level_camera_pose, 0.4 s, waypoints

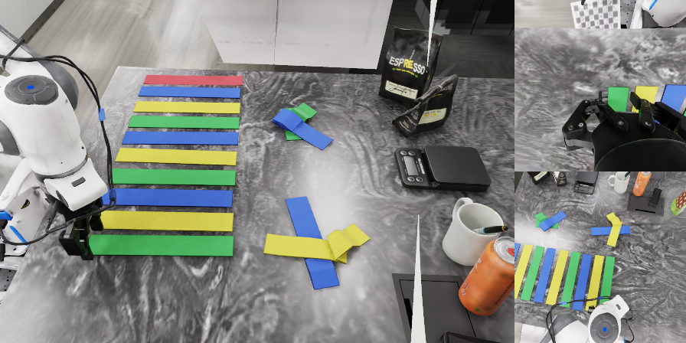R -314 691 507, 1 100 -3, 1 3 100, 66. Camera 711, 1 70 72, 100 -1 0
R421673377501600497501503600066

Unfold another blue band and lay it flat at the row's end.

R421654377500600497501503600067
